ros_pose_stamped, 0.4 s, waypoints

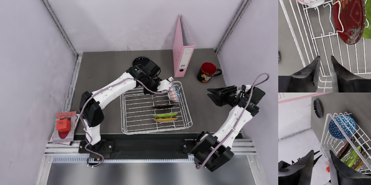R 237 -340 246, 81 29 -51, -48 -18 -86, 30. L 276 -39 191, 8 -51 -86, -98 13 -17, 22. Camera -154 16 964, 48 3 -88, 0 -100 -3
right_pose: {position: {x: 0.2373, y: -0.3398, z: 0.2461}, orientation: {x: -0.712, y: 0.497, z: -0.285, w: 0.406}}
right_gripper: {position: 0.0302}
left_pose: {position: {x: 0.2762, y: -0.0392, z: 0.1905}, orientation: {x: 0.619, y: -0.738, z: 0.230, w: 0.140}}
left_gripper: {position: 0.0220}

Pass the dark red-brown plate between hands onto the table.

right_pose: {position: {x: 0.2373, y: -0.3396, z: 0.2463}, orientation: {x: -0.711, y: 0.496, z: -0.286, w: 0.407}}
right_gripper: {position: 0.0304}
left_pose: {position: {x: 0.2082, y: -0.0491, z: 0.1708}, orientation: {x: 0.602, y: -0.748, z: 0.154, w: 0.232}}
left_gripper: {position: 0.0219}
